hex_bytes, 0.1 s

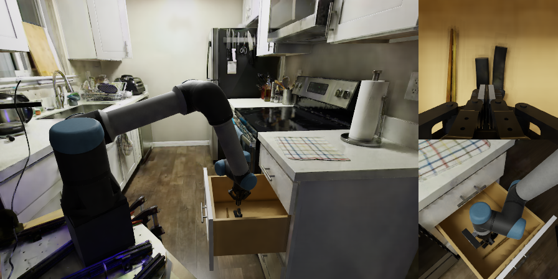R 153 723 949, -6 100 0, 100 6 5, 1. Camera 373, 0 34 94, 100 1 0

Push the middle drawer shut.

8467B47A57DB7D4802FFF
